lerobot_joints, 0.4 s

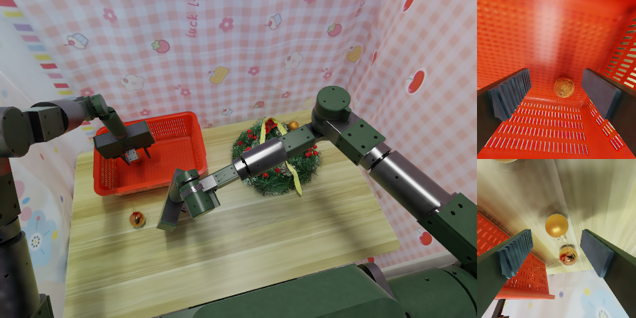R joints -1 111 -8 -81 -104 -63 38, 374 190 60, 14 36 -92, -93 37 0, 63. L joints -44 99 96 -87 -14 -45 -3, 583 266 71, 7 1 -100, -17 99 -1, 64. Camera 64 38 828, 49 -12 -86, -24 -97 0
{"right_j1.pos": -1.1, "right_j2.pos": 110.9, "right_j3.pos": -8.5, "right_j4.pos": -80.9, "right_j5.pos": -103.9, "right_j6.pos": -63.1, "right_j7.pos": 38.1, "right_grip.pos": 73, "left_j1.pos": -44.2, "left_j2.pos": 99.1, "left_j3.pos": 95.8, "left_j4.pos": -86.6, "left_j5.pos": -14.0, "left_j6.pos": -44.5, "left_j7.pos": -2.9, "left_grip.pos": 74}

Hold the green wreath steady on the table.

{"right_j1.pos": 14.1, "right_j2.pos": 109.2, "right_j3.pos": -18.6, "right_j4.pos": -88.4, "right_j5.pos": -93.8, "right_j6.pos": -53.1, "right_j7.pos": 50.4, "right_grip.pos": 73, "left_j1.pos": -44.2, "left_j2.pos": 99.1, "left_j3.pos": 95.8, "left_j4.pos": -86.6, "left_j5.pos": -13.9, "left_j6.pos": -44.6, "left_j7.pos": -2.9, "left_grip.pos": 73}
